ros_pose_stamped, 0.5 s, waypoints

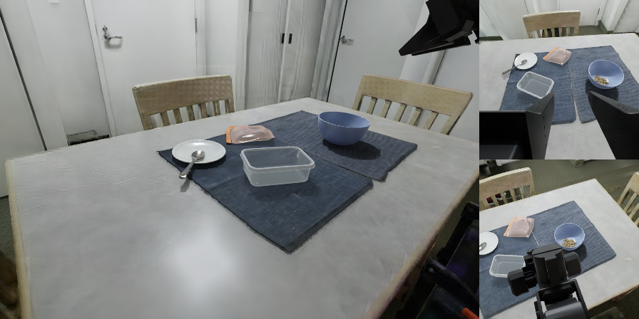R 367 -38 291, 77 -3 -64, -6 -100 -2, 42. Camera 198 500 315, 66 -59 -46, -65 -76 5
pose: {position: {x: 0.3672, y: -0.0379, z: 0.2914}, orientation: {x: 0.905, y: -0.031, z: 0.425, w: 0.002}}
gripper: {position: 0.0422}

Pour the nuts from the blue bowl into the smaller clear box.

pose: {position: {x: 0.4148, y: -0.1576, z: 0.2275}, orientation: {x: 0.896, y: -0.140, z: 0.421, w: 0.012}}
gripper: {position: 0.0385}
